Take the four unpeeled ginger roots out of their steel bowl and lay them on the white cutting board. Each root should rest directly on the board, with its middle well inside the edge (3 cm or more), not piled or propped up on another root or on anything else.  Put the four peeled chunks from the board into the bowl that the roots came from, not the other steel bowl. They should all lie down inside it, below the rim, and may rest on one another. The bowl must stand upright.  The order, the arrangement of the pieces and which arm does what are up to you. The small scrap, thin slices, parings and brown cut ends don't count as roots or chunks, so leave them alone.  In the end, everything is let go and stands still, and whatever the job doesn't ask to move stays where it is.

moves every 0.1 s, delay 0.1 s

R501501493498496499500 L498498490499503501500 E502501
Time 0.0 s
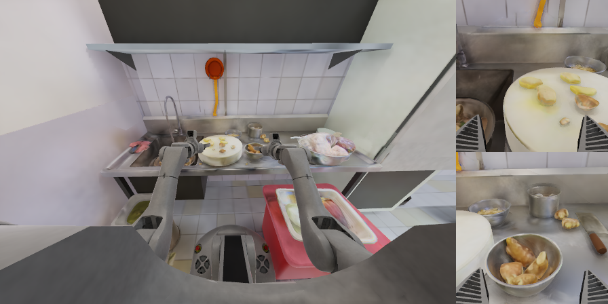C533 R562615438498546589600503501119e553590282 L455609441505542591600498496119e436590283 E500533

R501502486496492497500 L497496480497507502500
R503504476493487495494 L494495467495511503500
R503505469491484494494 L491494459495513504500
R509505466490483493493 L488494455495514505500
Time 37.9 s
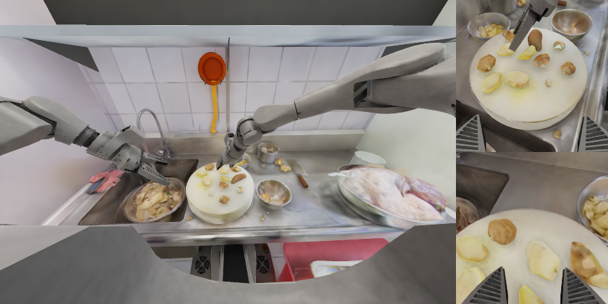C533 R500616386469587537589513544070e595511318 L439588347556578527544500410119e379530242 E500533

R562495479492484497500
R563495481492484497500e530495479
R563496480492484496500e524500482
R563497479492484496496
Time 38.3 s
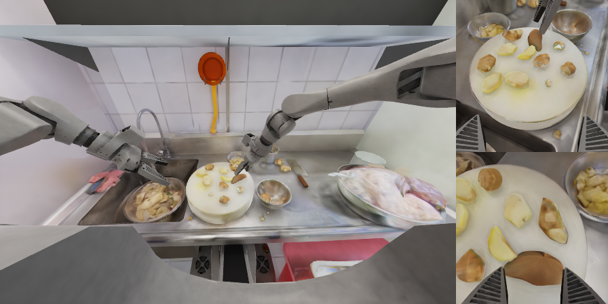C533 R525617376466592518575515564070e608507311 L439588347556578527544500410119e379530242 E500533

R561497479492484496500
R561498478491485496500
R559497478491484497500
R553496482493486497500e510501490
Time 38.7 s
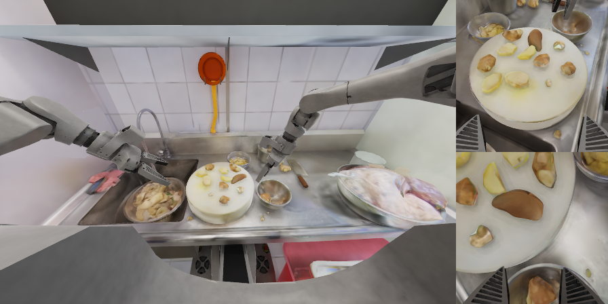C533 R550618366470595497558521579066e614507306 L439588347556578527544500410119e379530242 E500533

R544494486495488498500e509501491
R530497489496492499500
R520497495497495499500
R509496501
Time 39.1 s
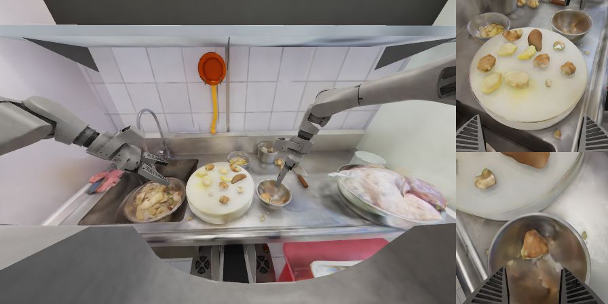C533 R565617360473595486547525584066e616506303 L439588347556578527544500410119e379530242 E500533

R502496503
R500497503
R500497503
R500497503
R500497503
R501498502
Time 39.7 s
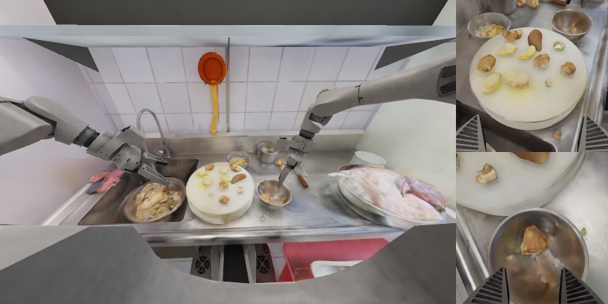C533 R565617361474595486547525585066e616506303 L439588347556578527544500410119e378530242 E500533

hold
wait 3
R495510501497501499500
R490519502494502498500
R482533500489504497500
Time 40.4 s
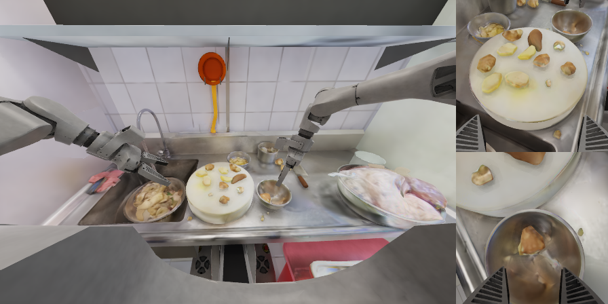C533 R564619363475595484549527583066e611509307 L439588347556578527544500410119e379530242 E500533

R478543500486505495500
R480544496489503495500
R482540492492502497500
R486534489495501499500
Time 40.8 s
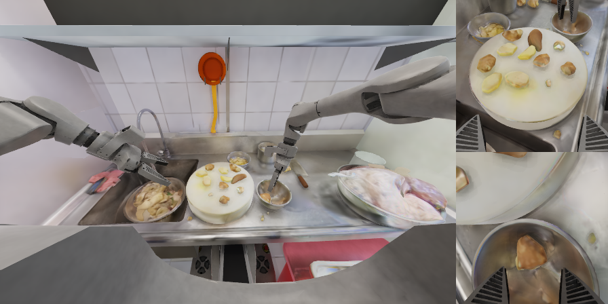C533 R557635363479594472555535576066e598519318 L439588347556578527544500410119e378530242 E500533

R488532488
R492525489
R493518492e501516498
R494513494e501513498
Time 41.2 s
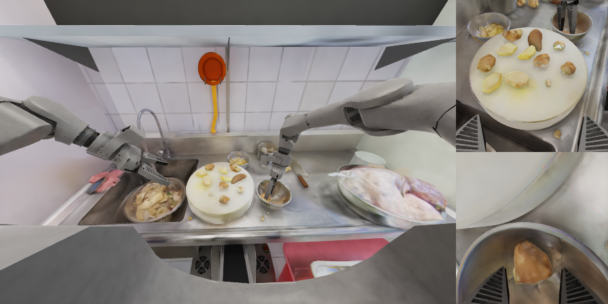C533 R554643361479593471554536576066e595525319 L439588347556578527544500410119e378530242 E500533

R499512492
R499507495499501500460
R498503496499501500460
R498502497500501500460
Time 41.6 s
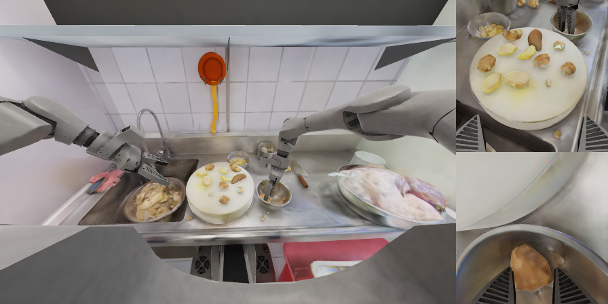C533 R554645359479593471555536575049e595527318 L439588347556578527544500410119e378530242 E500533

R499502498500500500460
R499502498499500500460
R499498498
R499495497
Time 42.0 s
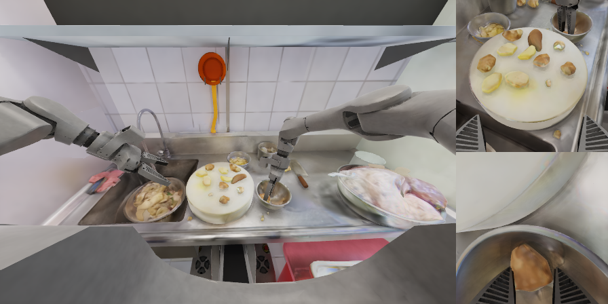C533 R554645360479593471555536575049e595527318 L439588347556578527544500410119e378530242 E500533

R500483498
R501473500
R500461501
R500453500
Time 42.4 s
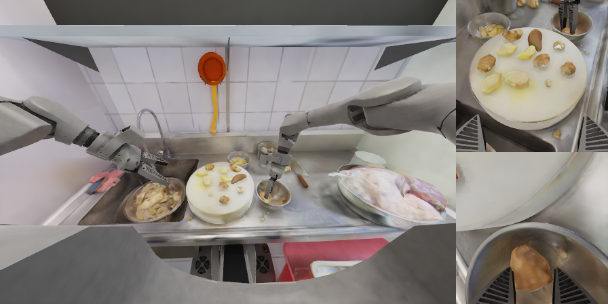C533 R554636359479593470555537575049e596522318 L439588347556578527544500410119e378530242 E500533

R500460501
R500471502
R500485500
R500494500
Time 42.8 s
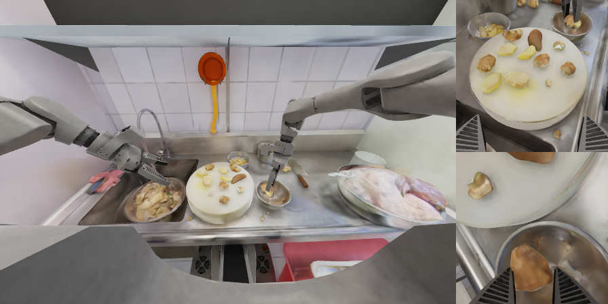C533 R554624359479593471555536575049e598515317 L439588347556578527544500410119e378530242 E500533

R500498499
hold
hold
hold
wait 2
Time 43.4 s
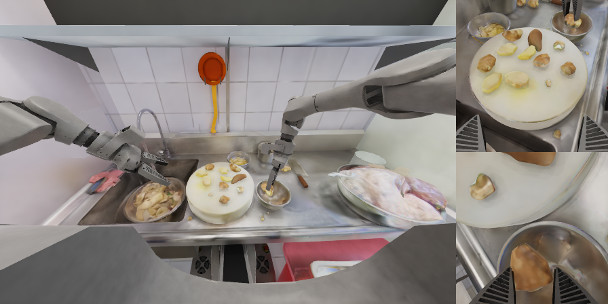C533 R554624359479593470555536575049e598514318 L439588347556578527544500410119e378530242 E500533

hold
R491494500501502500490
R482489499501503500490
R466482501502505500490
R454478501502507500490
R445481499502508499490
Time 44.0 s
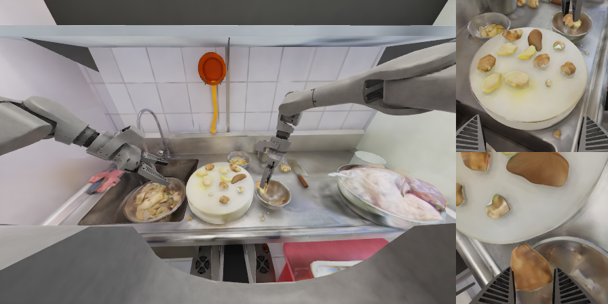C533 R540617359476593474561536571049e595513319 L439588347556578527544500410119e378530242 E500533

R441487498502509498490
R440497496501510498490e470499511
R440503497501510498490e469492510
R435501505504510498490
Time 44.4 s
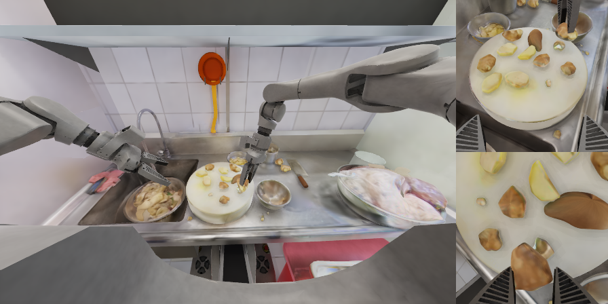C533 R516614356473594478571535561049e584512323 L439588347556578527544500410119e378530242 E500533

R431499507505510499490
R434501506505511498490
R435501505505512498490
R435502504505510499490
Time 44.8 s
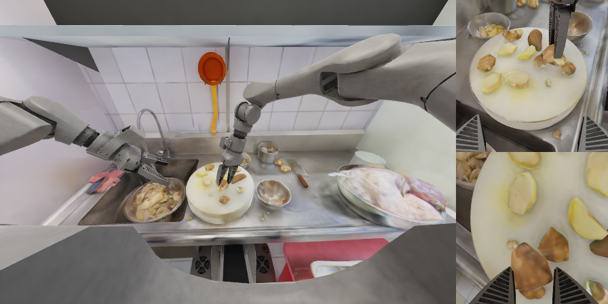C533 R488613356472595486581531549049e571509325 L439588347556578527544500410119e378530242 E500533

R437503503504508499490
R450512502503507499490e466524501
R463522500502505499490e476535500
R480527497499504500490
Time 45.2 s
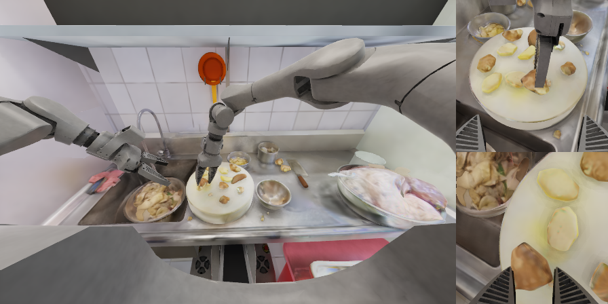C533 R468616357472596494586528542049e559512325 L439588347556578527544500410119e378530242 E500533

R491526497
R496520500
R498517500e499526498
R499511500500500500516e501522499
